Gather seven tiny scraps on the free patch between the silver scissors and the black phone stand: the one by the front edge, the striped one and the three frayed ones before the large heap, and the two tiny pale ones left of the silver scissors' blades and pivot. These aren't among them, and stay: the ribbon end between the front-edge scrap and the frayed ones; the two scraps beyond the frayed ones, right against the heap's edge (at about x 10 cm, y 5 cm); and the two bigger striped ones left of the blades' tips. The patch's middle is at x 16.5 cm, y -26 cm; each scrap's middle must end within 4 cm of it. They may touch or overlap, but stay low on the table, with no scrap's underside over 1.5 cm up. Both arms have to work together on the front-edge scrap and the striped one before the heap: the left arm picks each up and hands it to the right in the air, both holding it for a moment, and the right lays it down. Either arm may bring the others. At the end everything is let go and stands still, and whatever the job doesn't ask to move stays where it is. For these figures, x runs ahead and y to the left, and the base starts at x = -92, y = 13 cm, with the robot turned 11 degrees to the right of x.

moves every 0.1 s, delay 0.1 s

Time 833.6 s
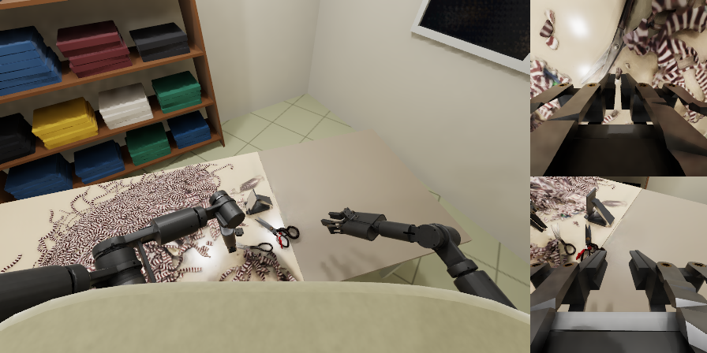C550 R557697358451570553574500567032e627635247 L465728343498600500532500405007e424616293 E500550

hold
hold
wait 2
L502494509503499498500
L504489518506497495500
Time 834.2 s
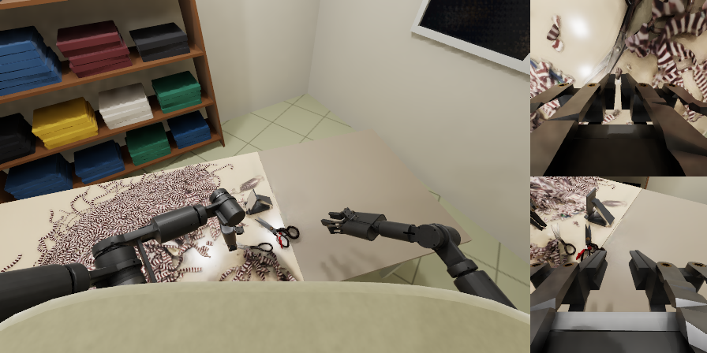C550 R557697358451570553574500567032e627635247 L466727344499600500532501405007e423616293 E500550

L505484526510495493500
L506481531512494492500
L504487524509496494500
L502494516506497496500
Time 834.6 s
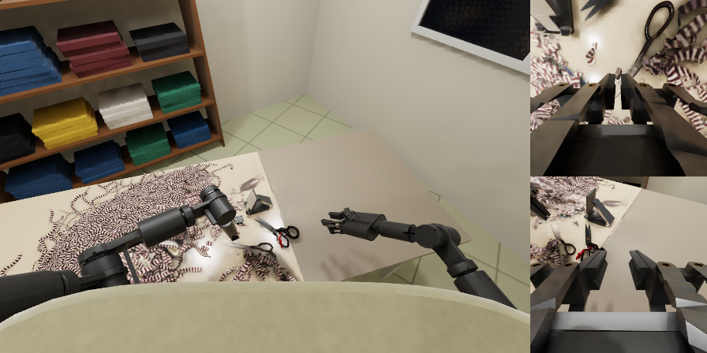C550 R557697358451570553574500567032e627635247 L469720354508599514539510408007e415620291 E500550

L504496513505497496500
L503497511504498497500
L502503509505498496500
L502509509506497495500
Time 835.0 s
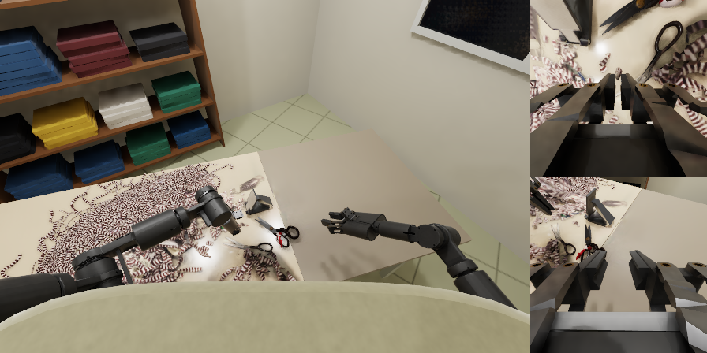C550 R557697358451570553574500567032e627635247 L470718360513597522543514411007e412622289 E500550

L501512508506497496500
L501508507505498497500
L501509506505498497500
L501511507505497496500
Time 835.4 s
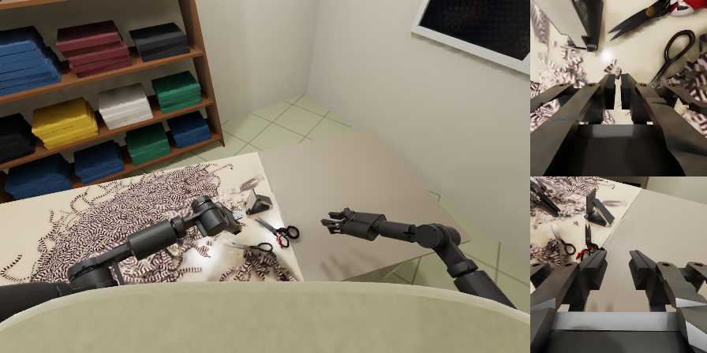C550 R557697358451570553574500567032e627635247 L471721363518594530547519414007e410626285 E500550

L502513507505497496500
L501510506504498497500
L501510505504498497500
L501512506505498497500
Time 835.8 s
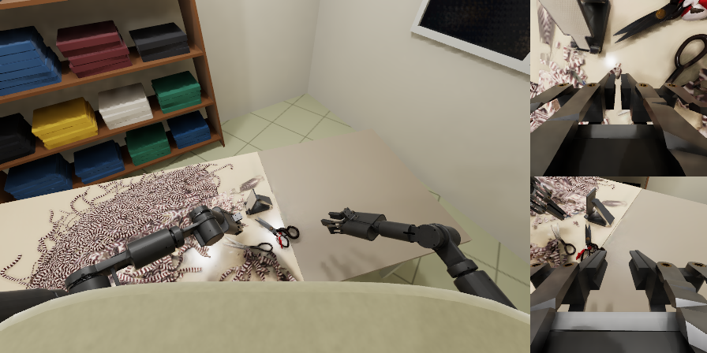C550 R557697358451570553574500567032e627635247 L472726366522590537552522417007e409628282 E500550

L502513506505498497500
L501507504503499498500
L501508503
L501512503
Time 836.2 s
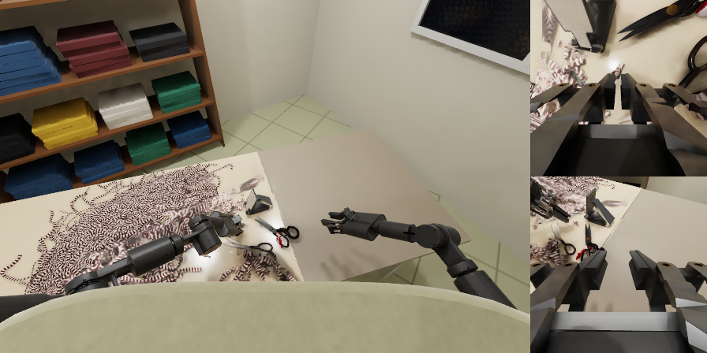C550 R557697358451570553574500567032e627635247 L471730368523588542555524420007e410630279 E500550

L501509502
L501506502
L500507501
L500504500
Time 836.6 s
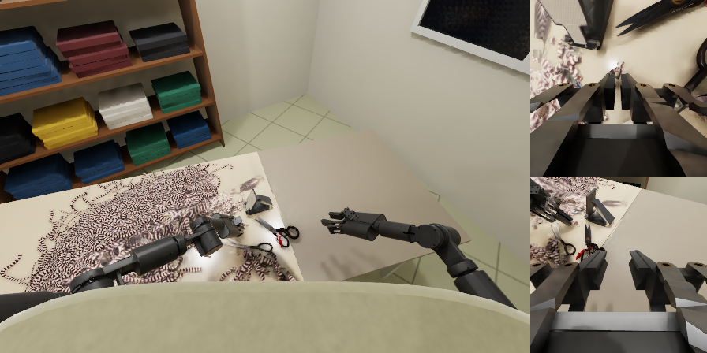C550 R557697358451570553574500567032e627635247 L471734368523588542554524420007e412629280 E500550

hold
L500500500500500500514
L501501500500500500514
L501501500500500500511
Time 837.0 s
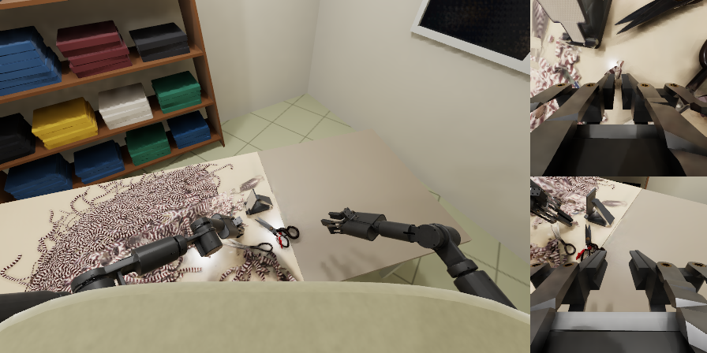C550 R557697358451570553574500567032e627635247 L471735368523588542554524420013e412629281 E500550

hold
hold
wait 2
L500491498
L499483496498499500500
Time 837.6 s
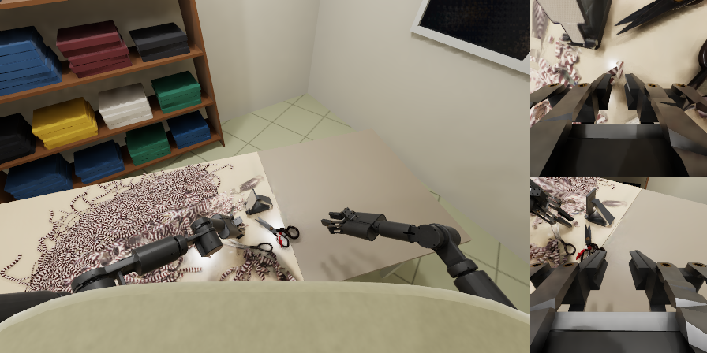C550 R557697358451570553574500567032e627635247 L472734368524588542554524420019e412629281 E500550

L498480484493497503500e492500501
L496481473489495505500
L498482469488494505500
L498482470488494505500
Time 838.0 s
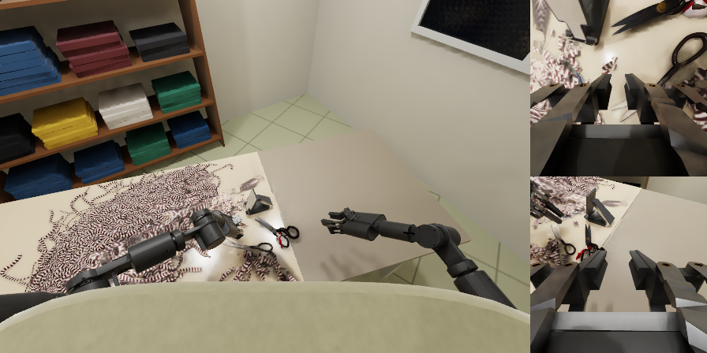C550 R557697358451570553574500567032e627635247 L470726361517593533558518421019e410629281 E500550

L499489477491496504500
L499496484493497503500
L498498486494498503500
L500498490496498502500
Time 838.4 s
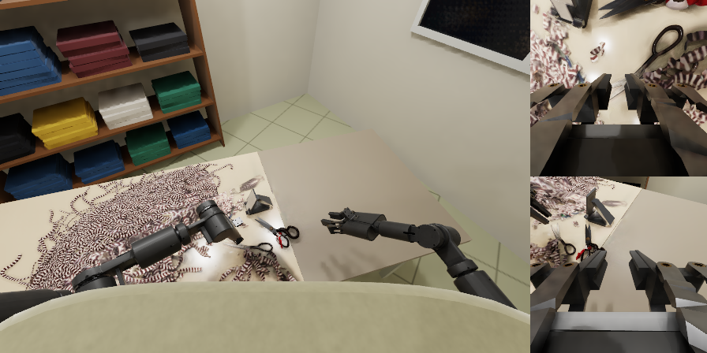C550 R557697358451570553574500567032e627635247 L470722352510597522562511422019e413628282 E500550

L500503490496498502500
L499506489495498502500
L498506487494497502500
L500504490495498502500
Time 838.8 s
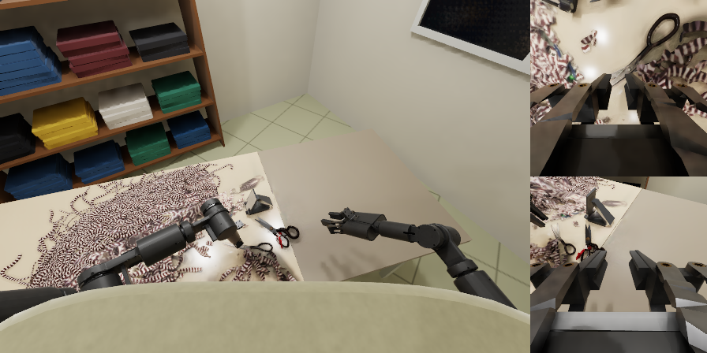C550 R557697358451570553574500567032e627635247 L469723347506599515564508424019e416627283 E500550

L500505491495498502500
L499506490495497502500
L500506490495498502500
L500506491496498502500e504493509
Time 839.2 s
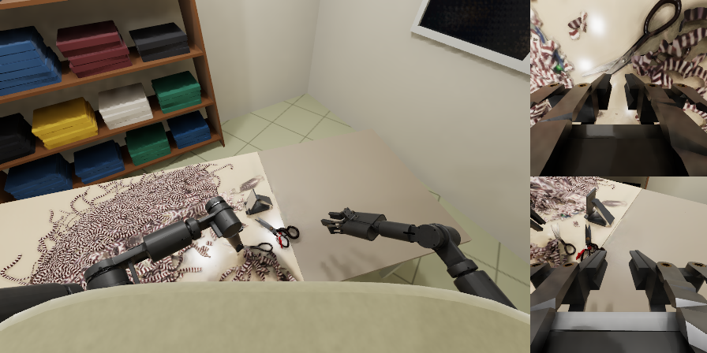C550 R557697358451570553574500567032e627635247 L469725343503600508567504426019e420624285 E500550

L500504494497499501500e501494508
L500504496498500501500
L499505496498499501500
L500505495497498501500
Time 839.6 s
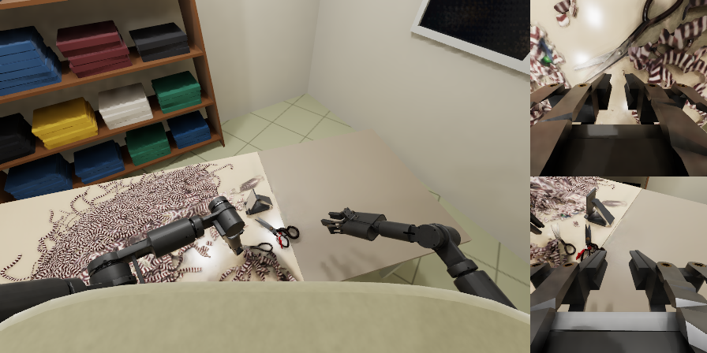C550 R557697358451570553574500567032e627635247 L468727340500600504568502426019e421622287 E500550

L500505495497498501500
L501504496
L500504496498500501500
L500504497e505494506
